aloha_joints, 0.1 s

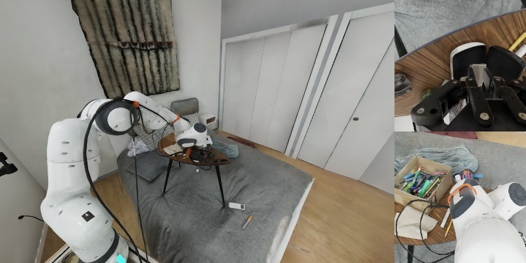R joints -1 19 -14 -118 50 148 -49, 657 -123 51, 44 25 -87, 0 96 27, 20. Camera -80 -462 614, 83 38 -41, 41 -91 -1
[-0.010, 0.336, -0.252, -2.052, 0.868, 2.579, -0.853, 0.22]

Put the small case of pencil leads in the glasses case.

[-0.026, 0.387, -0.238, -2.001, 0.881, 2.556, -0.890, 0.00]
